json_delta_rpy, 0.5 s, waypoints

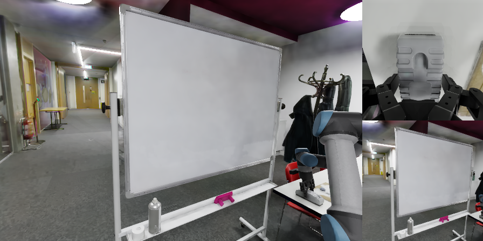R 434 -435 31, -27 0 -96, 0 -100 0, 71. Camera -25 797 639, 87 -48 -14, -48 -88 3

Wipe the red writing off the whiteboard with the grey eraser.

{"arm": {"position": {"x": -0.2, "y": -0.9, "z": 3.2}, "rotation": {"roll": -0.1, "pitch": 0.0, "yaw": 0.0}, "grip": 1.00}}
